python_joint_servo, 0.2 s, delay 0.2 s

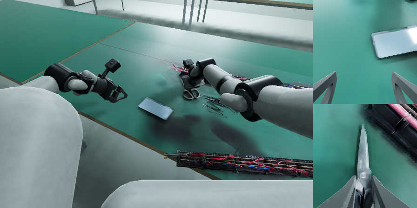R joints -44 -9 -6 -36 1 42 -11, 715 -98 16, 56 16 -81, 30 -95 2, 22. L joints -20 67 -20 -116 45 38 -27, 558 220 112, 50 -50 -71, -71 -70 0, 75. Torso joints 571. Base. Camera 63 58 535, 70 1 -71, 0 -100 -1
right.servo_j([-0.764, -0.152, -0.101, -0.630, 0.023, 0.736, -0.199])
right.gripper.move(0.022)
left.servo_j([-0.353, 1.163, -0.358, -2.030, 0.791, 0.656, -0.463])
left.gripper.move(0.075)
torso.move(0.571)
base.move(0.000, 0.000, 0.000)

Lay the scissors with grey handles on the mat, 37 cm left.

right.servo_j([-0.762, -0.156, -0.101, -0.631, 0.022, 0.735, -0.206])
right.gripper.move(0.000)
left.gripper.move(0.076)
